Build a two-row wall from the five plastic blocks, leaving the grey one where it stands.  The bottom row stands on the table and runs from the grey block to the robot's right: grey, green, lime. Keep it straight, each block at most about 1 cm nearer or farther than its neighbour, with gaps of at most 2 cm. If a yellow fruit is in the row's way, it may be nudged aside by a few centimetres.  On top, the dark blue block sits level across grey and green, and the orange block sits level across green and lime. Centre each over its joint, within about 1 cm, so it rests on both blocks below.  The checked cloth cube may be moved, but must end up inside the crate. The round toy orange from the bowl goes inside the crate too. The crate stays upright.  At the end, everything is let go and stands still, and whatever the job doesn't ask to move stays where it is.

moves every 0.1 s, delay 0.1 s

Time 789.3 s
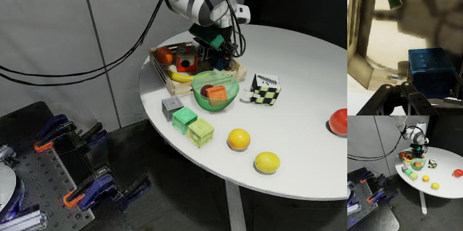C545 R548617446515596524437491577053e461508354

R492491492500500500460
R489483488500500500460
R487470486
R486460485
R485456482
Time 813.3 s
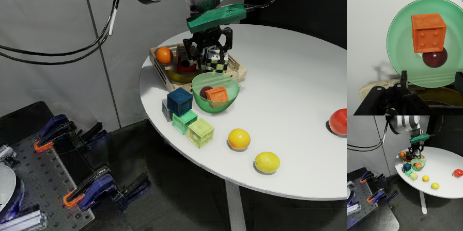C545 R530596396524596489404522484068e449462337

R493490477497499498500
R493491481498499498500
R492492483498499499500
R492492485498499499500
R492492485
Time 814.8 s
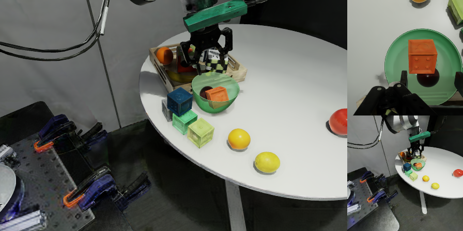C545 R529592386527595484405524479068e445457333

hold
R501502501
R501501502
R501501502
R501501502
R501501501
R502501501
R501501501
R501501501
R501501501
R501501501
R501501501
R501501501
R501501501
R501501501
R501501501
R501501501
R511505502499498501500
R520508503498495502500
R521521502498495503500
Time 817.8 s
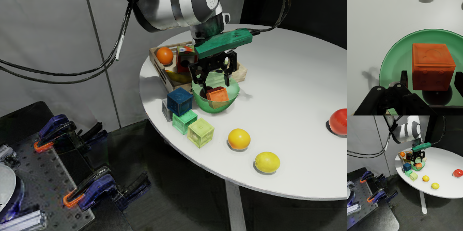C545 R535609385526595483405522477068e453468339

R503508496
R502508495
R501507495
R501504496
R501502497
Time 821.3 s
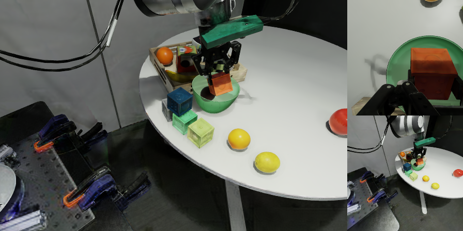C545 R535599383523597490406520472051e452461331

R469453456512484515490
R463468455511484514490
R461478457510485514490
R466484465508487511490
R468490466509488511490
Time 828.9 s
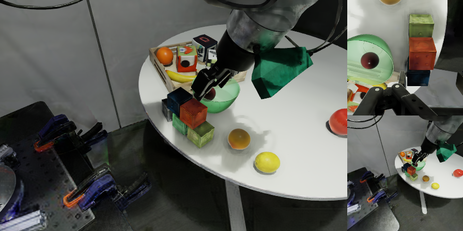C545 R520583350476593528424500435072e447447302

hold
hold
hold
hold
hold
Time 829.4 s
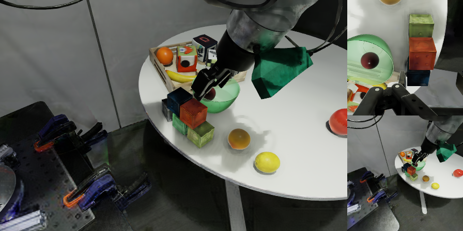C545 R520583350476593528424500435072e447447302

done
